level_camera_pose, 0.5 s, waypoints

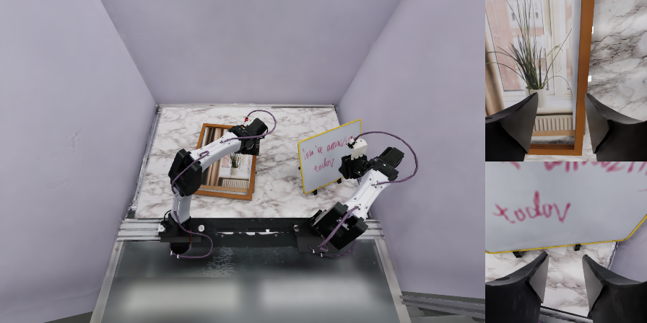R 455 773 412, -16 68 72, 94 -11 32, 45. L 31 830 530, 7 85 53, 99 -1 -10, 60. Camera 959, 1 87 49, 100 -1 0
R614693353484568572594489532045 L508708382507585553599499490060

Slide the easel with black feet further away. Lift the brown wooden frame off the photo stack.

R621708353475569568591492541044 L512710382506587549599500488060
